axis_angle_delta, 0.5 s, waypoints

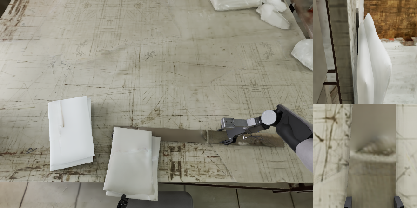R 441 -318 17, 1 49 -87, 100 -2 0, 55. L 169 136 21, 93 -37 -1, 1 0 100, 70. Camera 157 5 884, 47 0 -88, 0 -100 0

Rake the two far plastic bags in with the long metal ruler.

right position: 0.0 0.0 0.0; gripper: 1.4
left position: 1.3 -0.2 0.1; rotation: 0.19 -0.79 -0.59 0.4
